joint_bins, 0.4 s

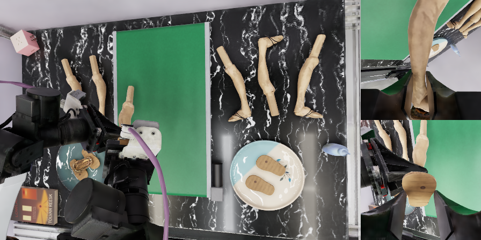R joints 39 107 107 -45 9 54, 384 16 256, 64 33 -69, -12 -85 -51, 42. L joints -19 127 126 -74 28 -68, 409 57 191, 8 -52 -85, 69 -59 42, 20. Camera 453 -198 705, -1 20 -98, -1 -98 -20

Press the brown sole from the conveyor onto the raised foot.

129 122 131 118 127 127 179 128 128 129 127 130 128 0
